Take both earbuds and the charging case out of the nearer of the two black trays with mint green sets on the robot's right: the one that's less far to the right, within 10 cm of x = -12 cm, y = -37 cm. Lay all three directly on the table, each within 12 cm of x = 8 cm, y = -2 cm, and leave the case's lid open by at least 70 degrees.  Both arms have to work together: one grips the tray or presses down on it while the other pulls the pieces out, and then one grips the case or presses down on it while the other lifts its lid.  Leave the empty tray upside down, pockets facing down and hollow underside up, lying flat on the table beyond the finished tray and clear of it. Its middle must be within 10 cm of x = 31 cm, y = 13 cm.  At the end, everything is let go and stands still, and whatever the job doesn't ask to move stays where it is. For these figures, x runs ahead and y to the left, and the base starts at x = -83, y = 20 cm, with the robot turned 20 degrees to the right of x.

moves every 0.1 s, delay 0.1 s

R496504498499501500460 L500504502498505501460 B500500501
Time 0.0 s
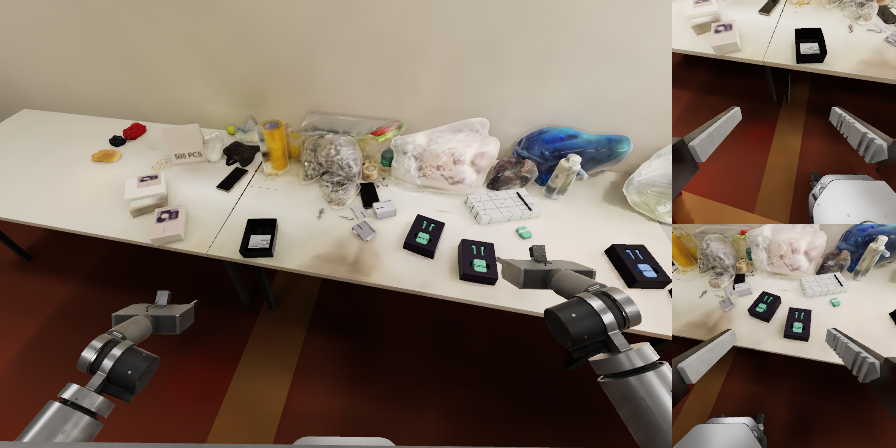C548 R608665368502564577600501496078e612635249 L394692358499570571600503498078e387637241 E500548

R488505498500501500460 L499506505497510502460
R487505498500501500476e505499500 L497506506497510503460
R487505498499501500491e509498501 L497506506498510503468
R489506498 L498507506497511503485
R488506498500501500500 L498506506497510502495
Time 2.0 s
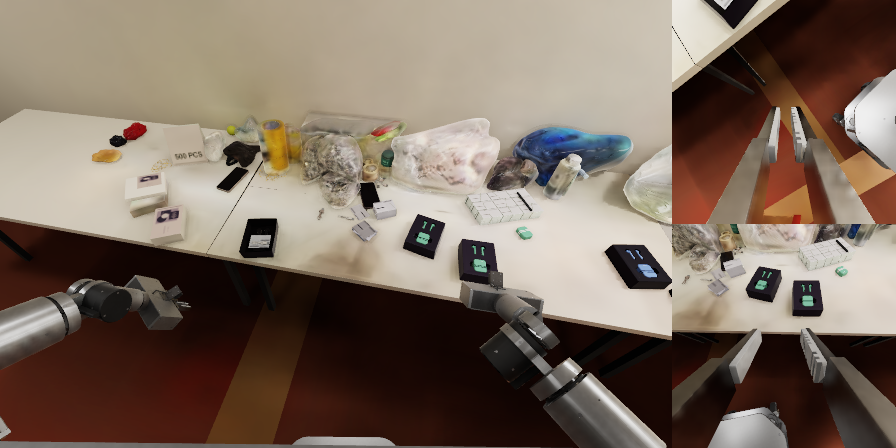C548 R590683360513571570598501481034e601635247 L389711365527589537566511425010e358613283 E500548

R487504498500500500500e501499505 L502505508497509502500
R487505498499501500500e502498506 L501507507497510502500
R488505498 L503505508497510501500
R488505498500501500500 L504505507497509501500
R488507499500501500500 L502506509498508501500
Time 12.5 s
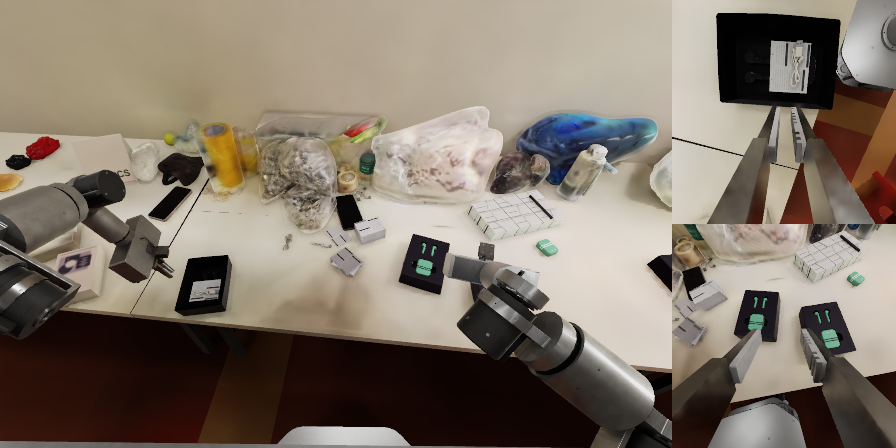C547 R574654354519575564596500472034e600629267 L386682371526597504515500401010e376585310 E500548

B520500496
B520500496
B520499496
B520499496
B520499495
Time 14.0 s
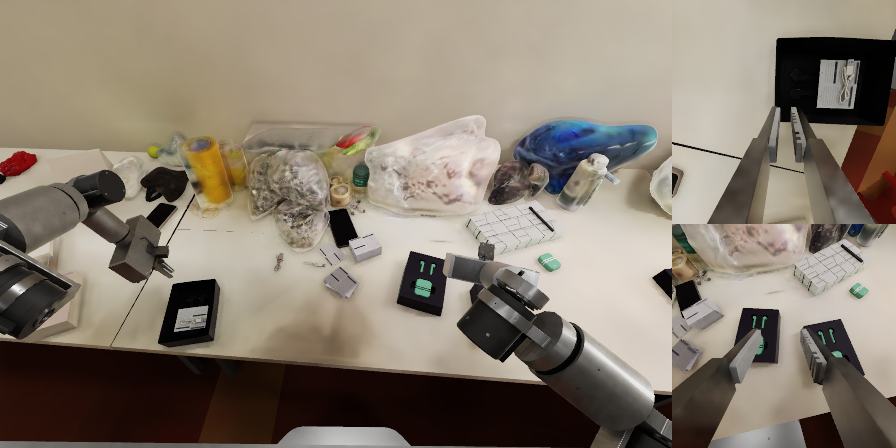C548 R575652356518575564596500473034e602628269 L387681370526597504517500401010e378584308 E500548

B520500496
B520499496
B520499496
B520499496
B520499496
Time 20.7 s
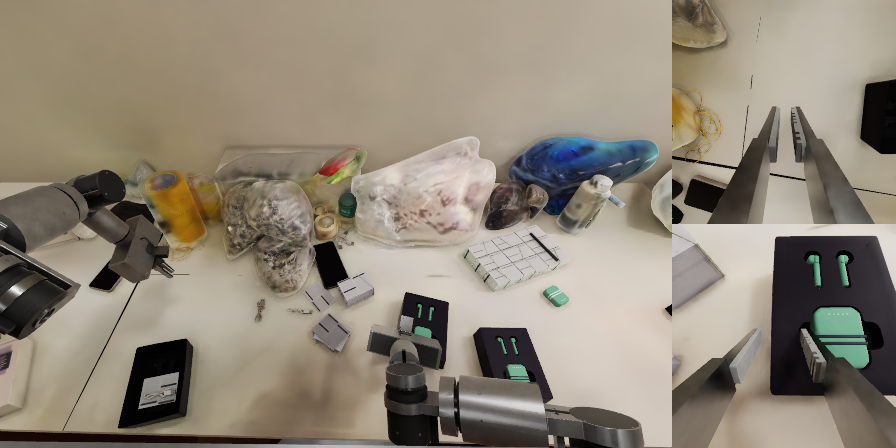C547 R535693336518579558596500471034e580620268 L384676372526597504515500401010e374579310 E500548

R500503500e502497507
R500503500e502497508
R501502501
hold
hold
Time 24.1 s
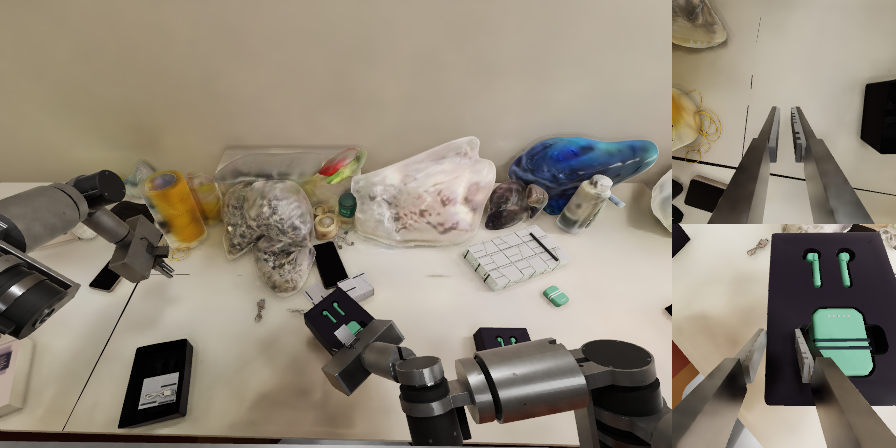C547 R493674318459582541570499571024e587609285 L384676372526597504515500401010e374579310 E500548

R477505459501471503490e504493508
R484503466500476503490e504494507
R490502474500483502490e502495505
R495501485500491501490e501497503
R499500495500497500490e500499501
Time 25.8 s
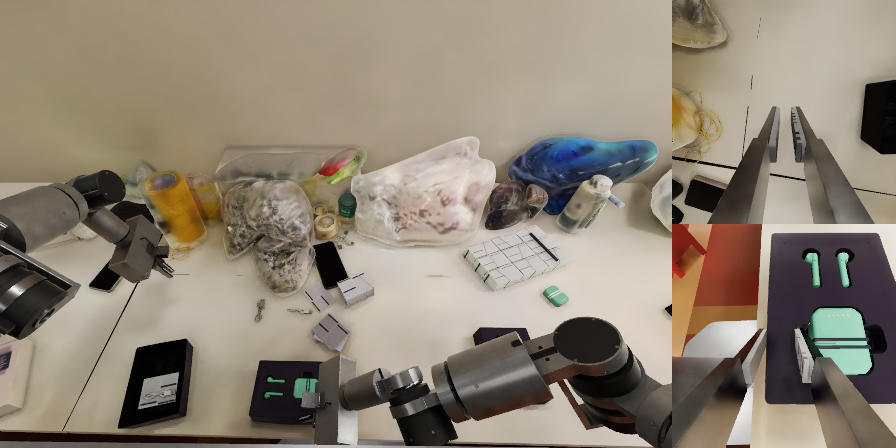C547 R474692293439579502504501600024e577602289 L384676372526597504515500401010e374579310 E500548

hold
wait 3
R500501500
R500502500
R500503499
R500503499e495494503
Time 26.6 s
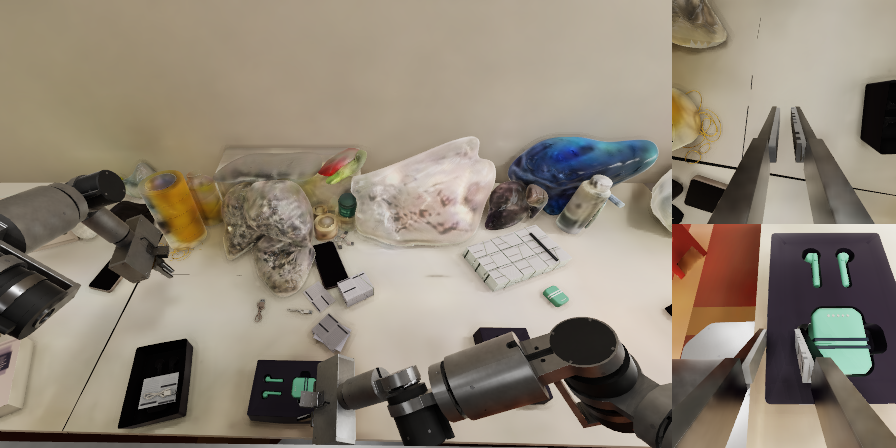C547 R474693293439579502504501600024e575602288 L384676372526597504515500401010e374579310 E500548

R500502500e495493504
R500500500500500500490
R500500500
hold
hold
hold
R500501500
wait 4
L504502498499500500500e502502500
L516507491496502501500e506507499
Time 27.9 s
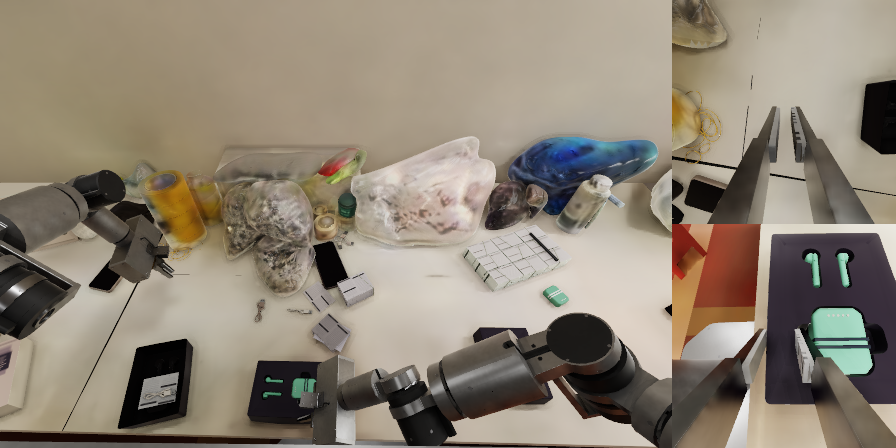C547 R474693293439579502504501600024e574601289 L384676371526597503515499401010e375581310 E500548

L533513483493504501500e511515498
L547518474491505501500e514522495
L558520465490506502500e515529491
L564520455489507503500e517534488
L568519447489508503500e525532487
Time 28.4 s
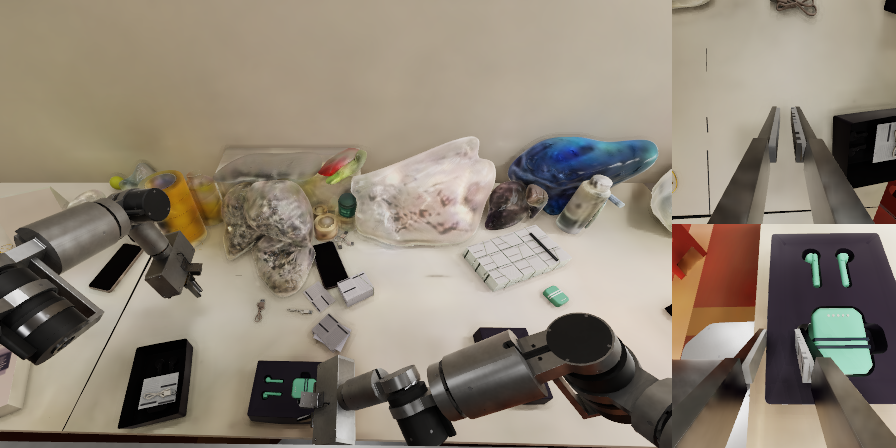C547 R473693293439579502504501600024e574601289 L407684358522597487508485401010e382589308 E500548

L570515444490508503500e527531485
L568510441491506503500e527530483
L566503440493505502500e526529480
L558498444495504502500e523526480
L549495450496503501500e522521481
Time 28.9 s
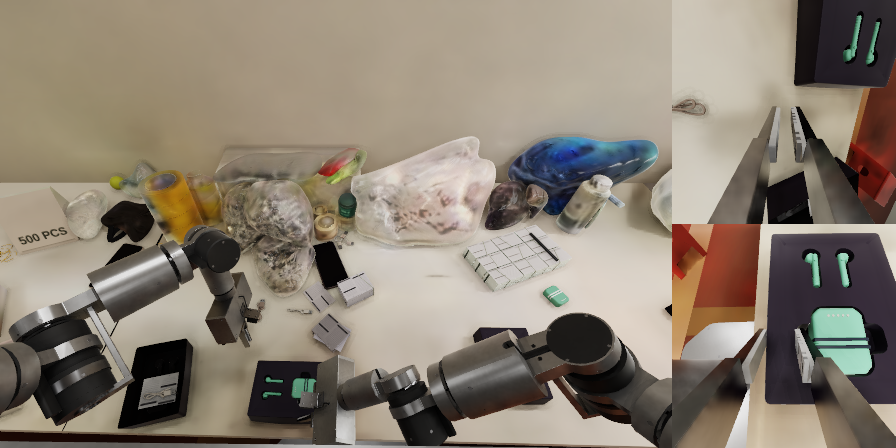C547 R474693293439579502504501600024e574601289 L446688323513594468499468405010e396606298 E500548

L539493459497502500500e518516483
L529493469e513511487
L516495483e508506493
L506499494e504502498
hold
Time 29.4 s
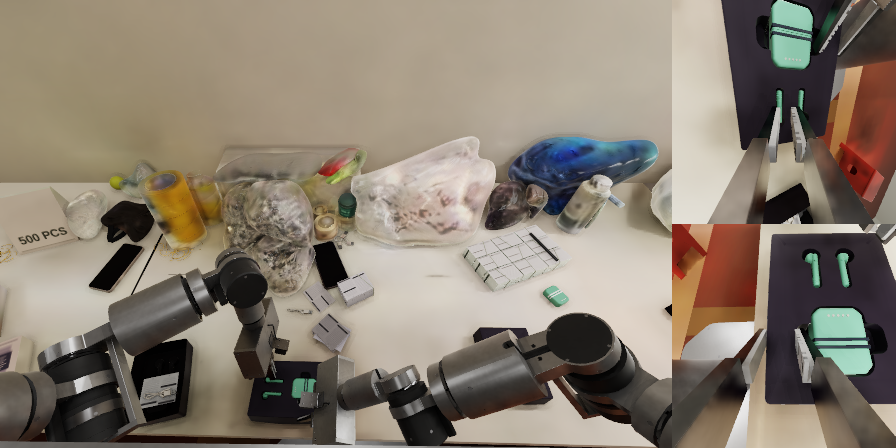C547 R474693293439579502504501600024e574601289 L458685309513593466497466406010e402613291 E500548

hold
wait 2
L501504499e502500500
L501512498500501500500e505501498
L501513498e506501498
L501506499e504500499
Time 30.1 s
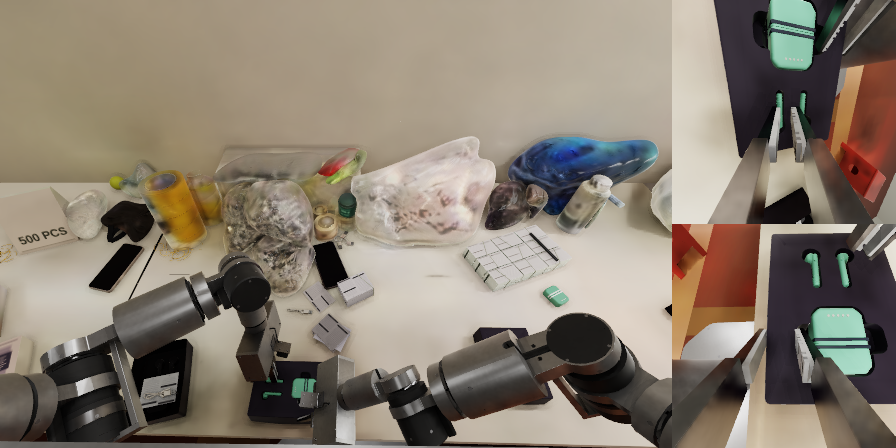C547 R474693293439579502504501600024e574601289 L459689308512593466496466406010e403613291 E500548

hold
hold
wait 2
L500502499
L500503499
L500504499
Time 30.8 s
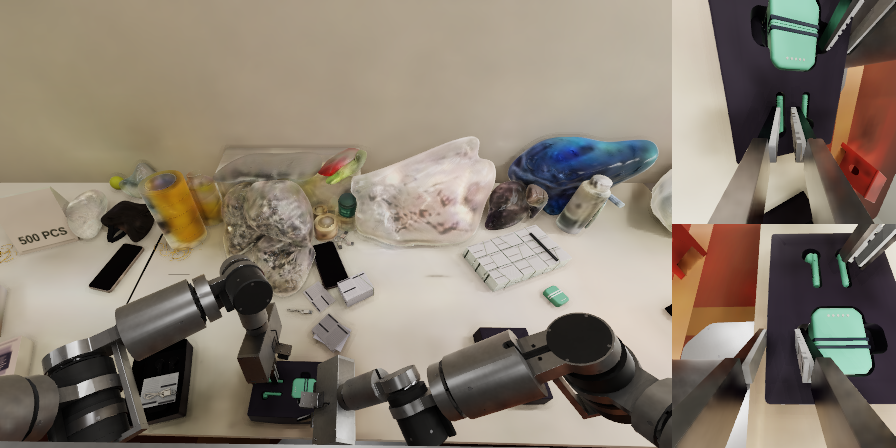C547 R474693293439579502504501600024e574601289 L459690308512593466496466406010e404613290 E500548

L500505498
L500505501
L500505505
L500504503
L500503499
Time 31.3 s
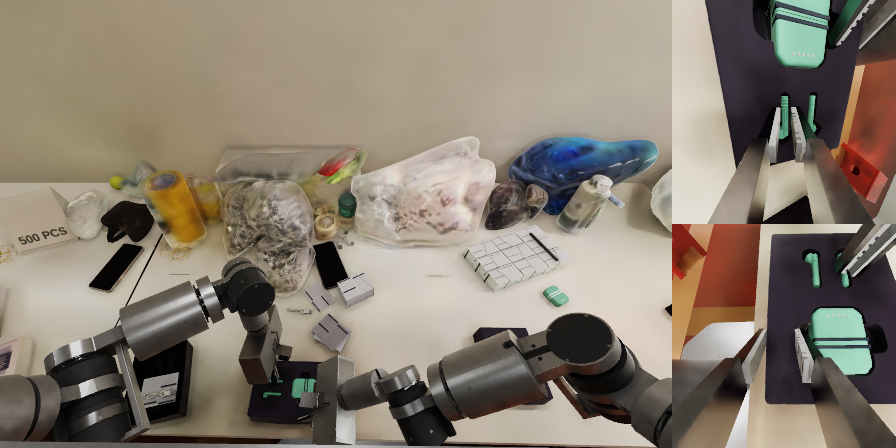C547 R474693293439579502504501600024e574601289 L459692309512593465496466406010e404613290 E500548

L500503497
L500502497
L500501498500500500495
L500500500500500500495
hold
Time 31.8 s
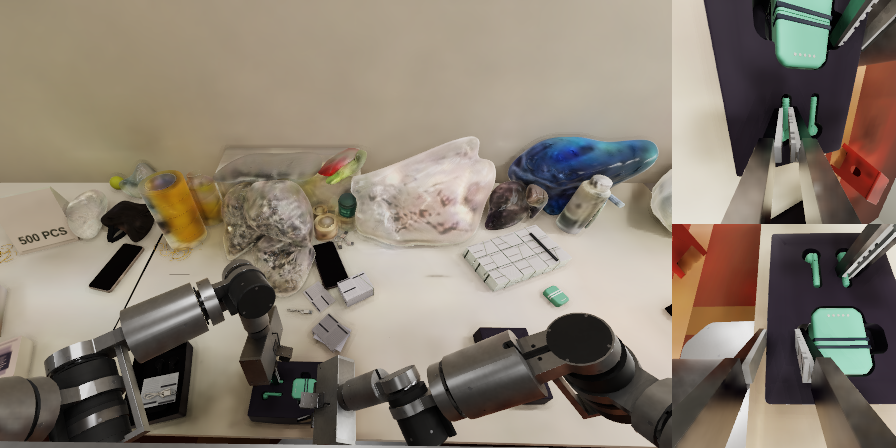C547 R474693293439579502504501600024e574601289 L459693308512593466496466406005e404614290 E500548

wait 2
L499499500499500500507
L499497501
L500496502
L499495502
L498491503
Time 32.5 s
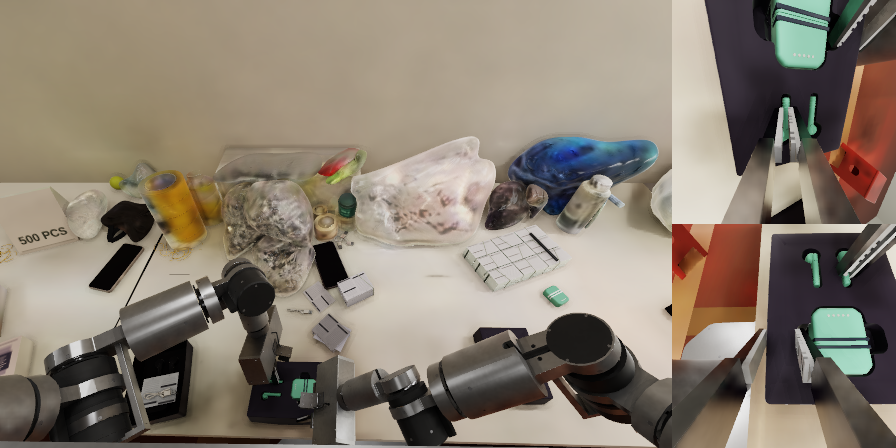C547 R473693293438579502504501600024e574601289 L459692308512593465496465406005e403613290 E500548

L498487505
L489472504509500500500
L479459503517500500500
L484478499510501500500
L495497499e499504495
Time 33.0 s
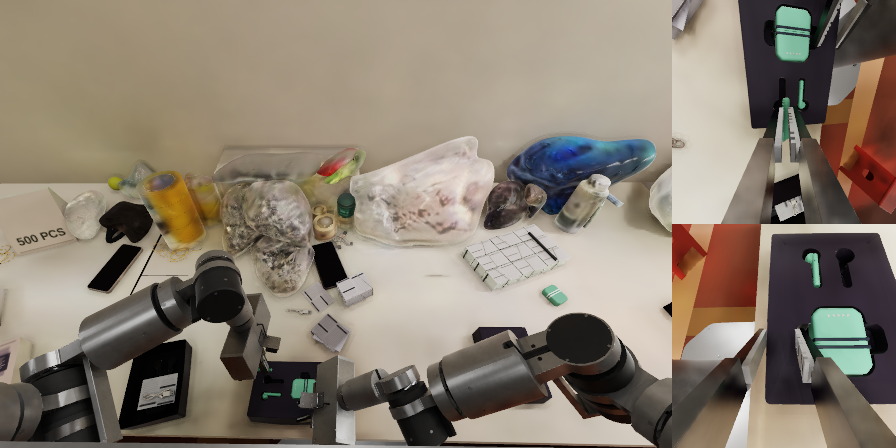C547 R473693293438579502504501600024e574601289 L454679310513597478496479402005e395616288 E500548

Le504503497
hold
hold
hold
L498504508501496500500e500501498
L492516528504486498500e496506492
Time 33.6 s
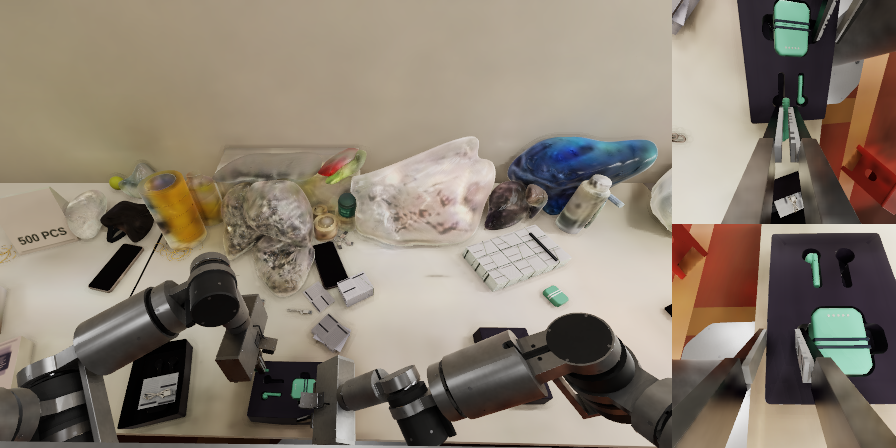C547 R473693293438579502504501600024e574601289 L453679311513597480496480402005e394618286 E500548

L480530548508476497500e491511485
L463538558511471498500e489513480
L449540553511472500500e489513478
L446536540509477502500e491510481
L462523522505486502500e494506488
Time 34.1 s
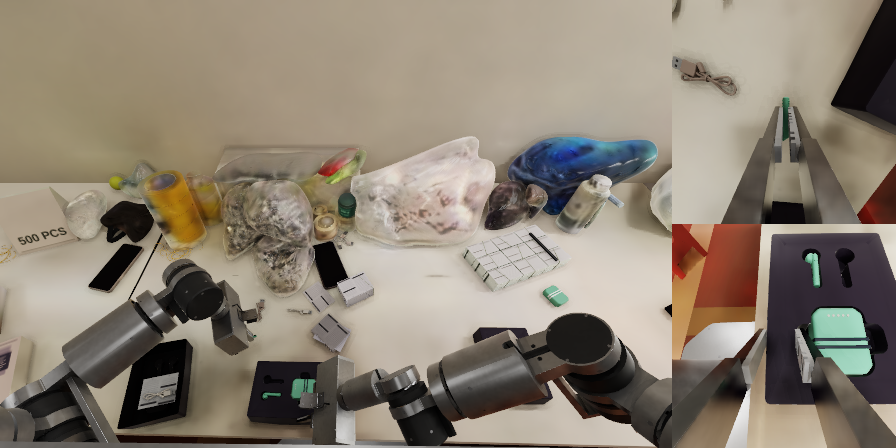C547 R473693293438579502504501600024e574601289 L437695337520598505539496408005e390622279 E500548

L485508507502495501500e498503495
L497501501
hold
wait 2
L500504499
L500507500
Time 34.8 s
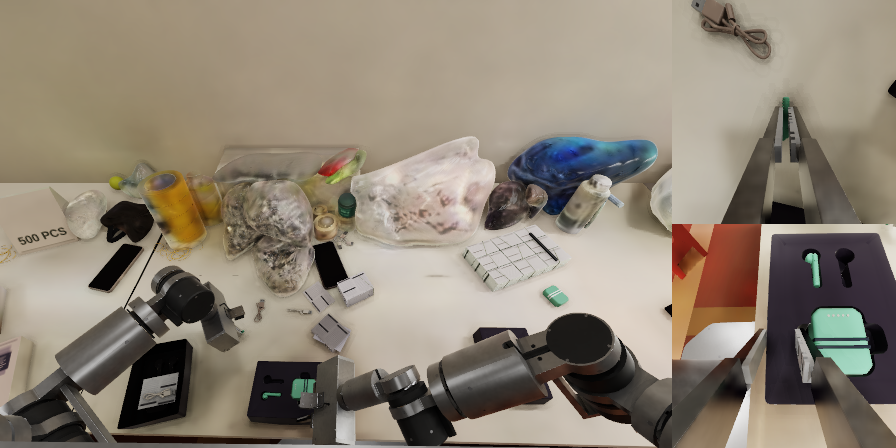C547 R473693293438579502504501600024e574601289 L430700341518598509547500412005e388624276 E500548

L500504500500500500514
L500500500500500500505
L500500500500500500495
hold
hold
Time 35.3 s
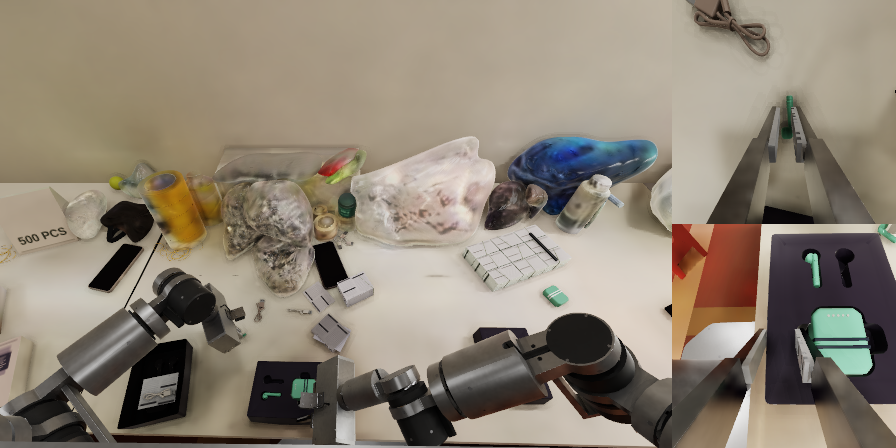C547 R473693293438579502504501600024e574601289 L429701340518598509547500412010e388624276 E500548

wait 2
L500492500
L500484500
L507469490504507502500
L515457480508514504500
L516455476509515505500
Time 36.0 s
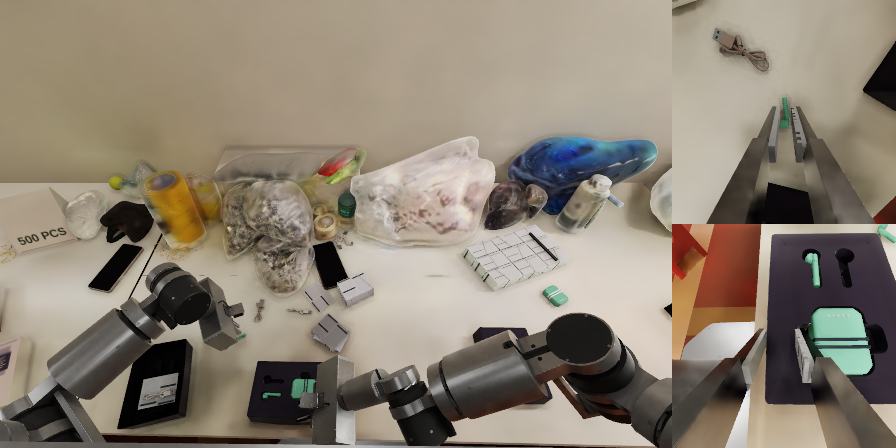C547 R473693293438579502504501600024e574601289 L432690338517598513540505409010e387625274 E500548

L516454477510515505500
L509475487505509503500
L501496497
hold
hold
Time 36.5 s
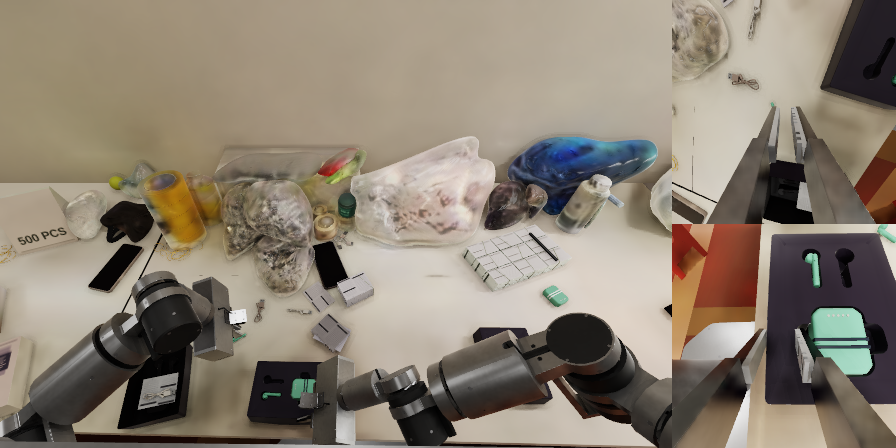C547 R473693293438579502504501600024e574601289 L437676331515597520524516404010e387627270 E500548

hold
L503504497e501503494
L509513488502503501500e507508484
L516521477504507502500e513513470
L523525467504509503500e519515459
L528524461505510504500e523513453
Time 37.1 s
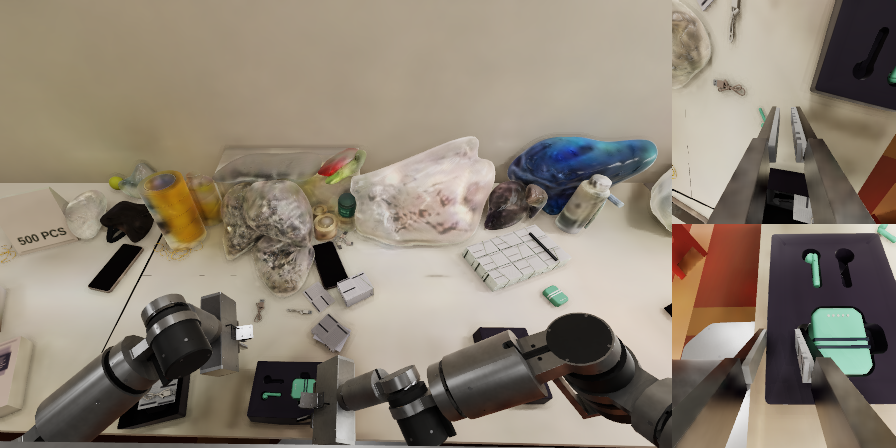C547 R473693293438579502504501600024e574601289 L442682324514596523517520404010e391630261 E500548

L531519458506510503500e524510448
L531512459506510502500e523505448
L528505465506509502500e520501454
L522500473505507501500e516499465
L513499484503504500500e509498478
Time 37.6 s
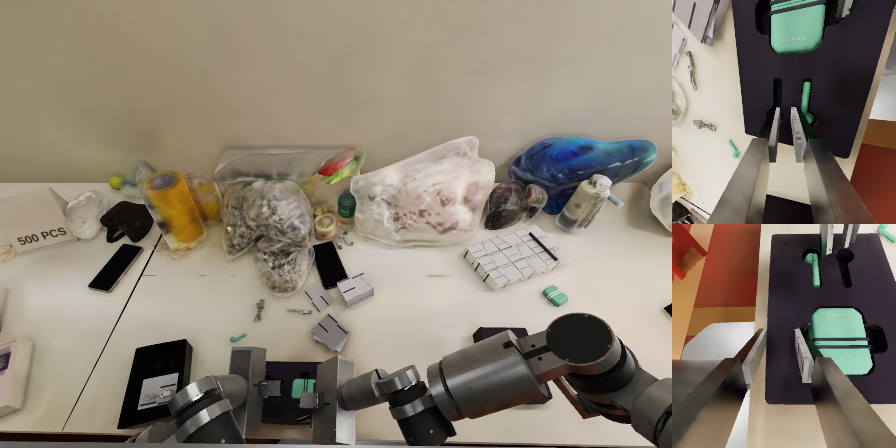C547 R473693293438579502504501600024e574601289 L457689304514594531498532405010e402634237 E500548

L505500494e503499492
hold
hold
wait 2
L499502501
L499505503
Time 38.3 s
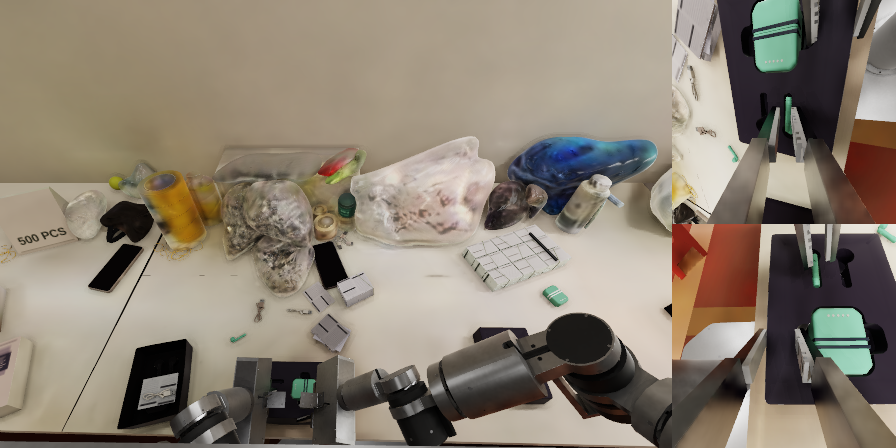C547 R473693293438579502504501600024e574601289 L459689301515593533496534406010e403634232 E500548

L499506503
L499505502
L500504498
L500504495
L500505498
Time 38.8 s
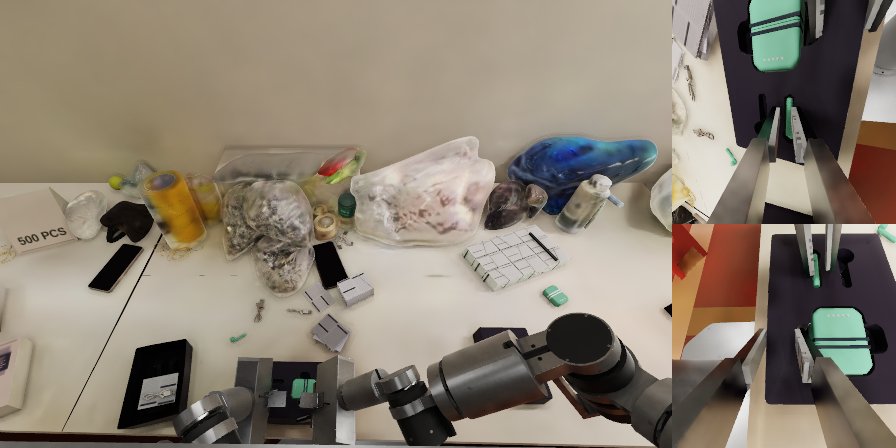C547 R473693293438579502504501600024e574601289 L459691302516593533496534406010e403634233 E500548

L500505501
L500503503
L500501503
L500500501500499500495
L500500500500499500495
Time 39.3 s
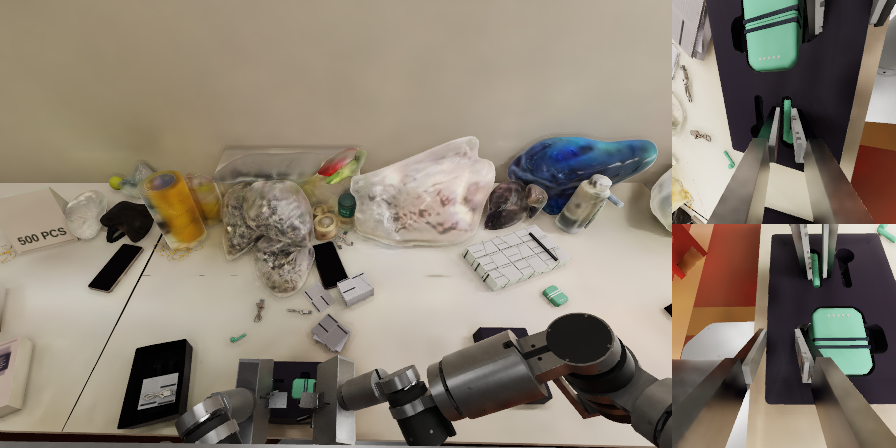C547 R473693293439579502504501600024e574601289 L459693302516593533496534406008e402634233 E500548

L500501500500500500495
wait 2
L500500500500500500507
hold
L499499499
L499497499
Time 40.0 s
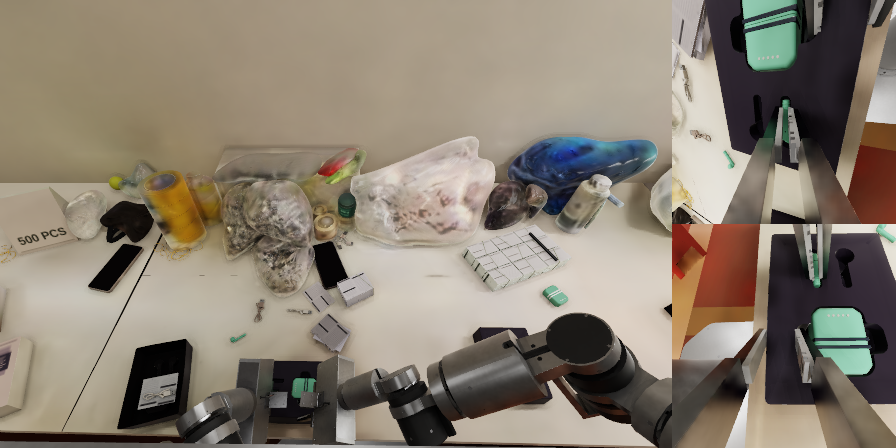C547 R473693293438579502504501600024e574601289 L459693302516593533496534406005e403634232 E500548

L500496499
L499496498
L499491496
L498487495
L489473497492500501500
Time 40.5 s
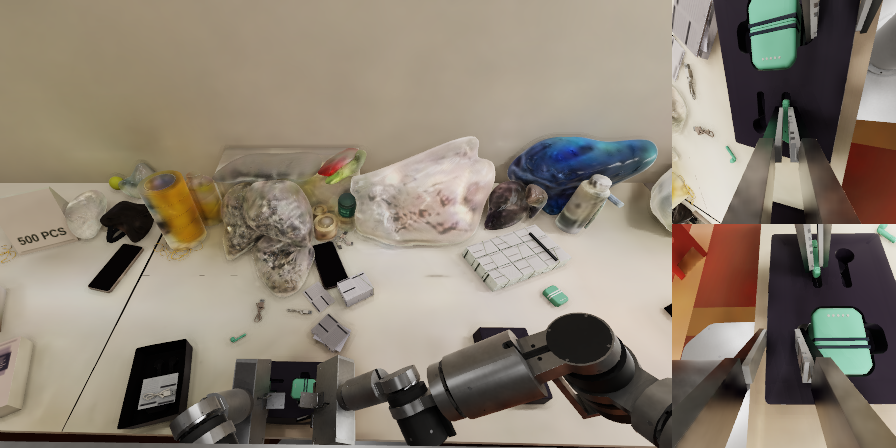C547 R473693293438579502504501600024e574601289 L458689301516593533496534406005e403634232 E500548

L480460498483500501500
L489474501490500499500
L499492503
hold
hold
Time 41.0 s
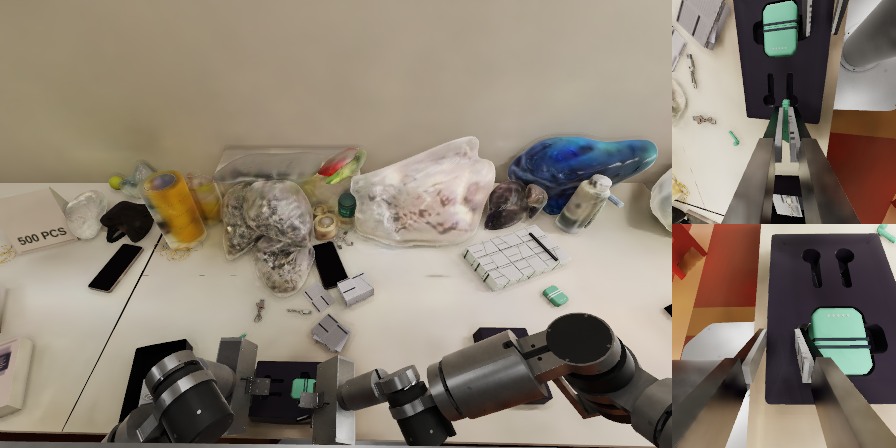C547 R473693293438579502504501600024e574601289 L453678300515597520496521402005e408633239 E500548

hold
L498504503499498500500e500500503
L490513511498492500500e495501508
L479522522496486500500e489501515
L469529530494480499500e485500520
L463531535494474497500e482499522
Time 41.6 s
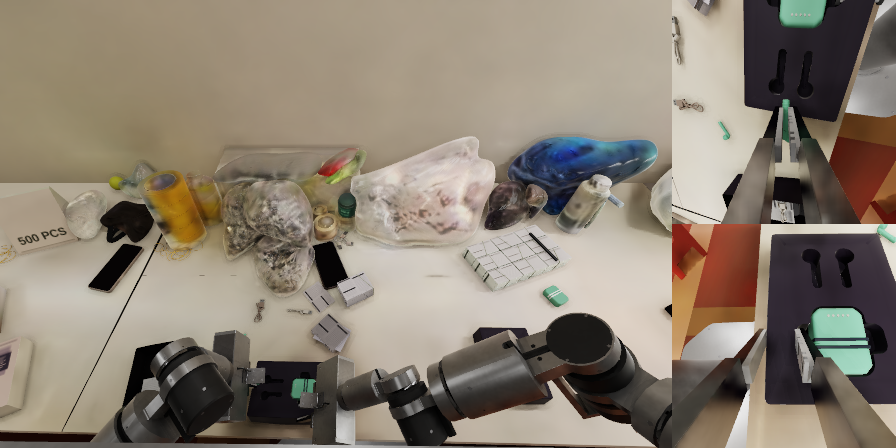C547 R473693293438579502504501600024e574601289 L445687308512598516517514402005e404633244 E500548

L458529538495470495500e481498523
L458524537495470494500e482497522
L462518533496472493500e485496520
L471511527498477494500e488497515
L482505517499486496500e493498510
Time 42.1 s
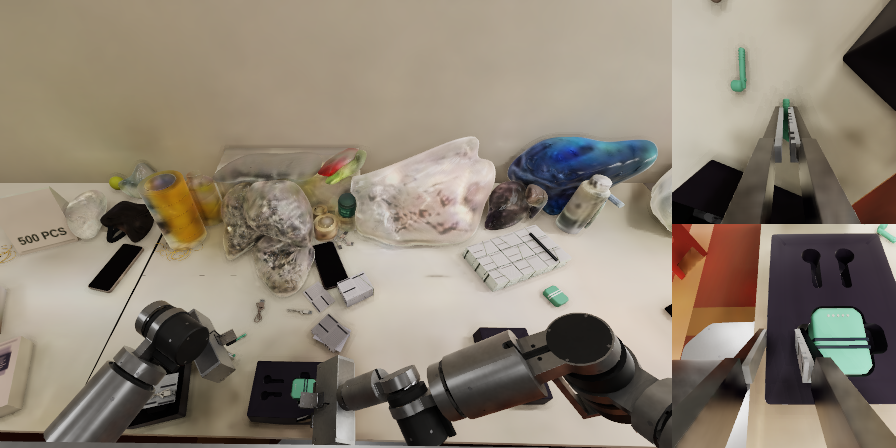C547 R473693293438579502504501600024e574601289 L426698325514598514562502422005e397632254 E500548

L494501506499496498500e498499504
hold
hold
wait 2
L500503500
L500506500
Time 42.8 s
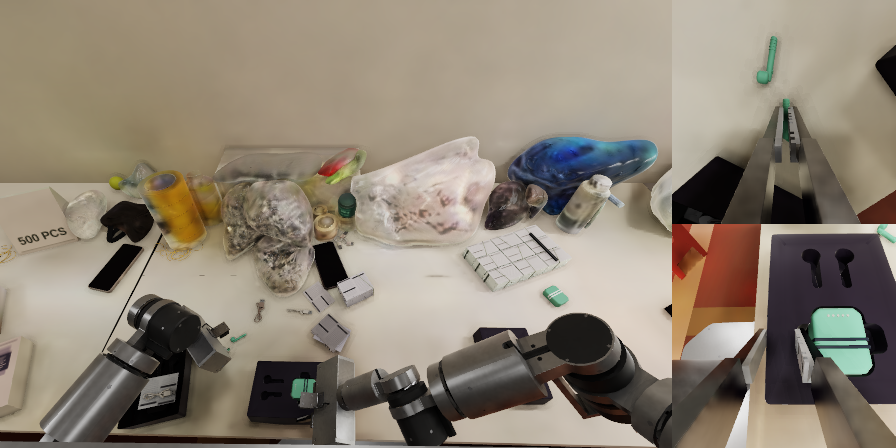C547 R473693293438579502504501600024e574601289 L423700328515598514568500427005e395631256 E500548

R500500500501499500514 L500504500500500501514
R500500500501499500505 L500501500500500500505e494500501
L500501500500500500495e493500501
hold
hold
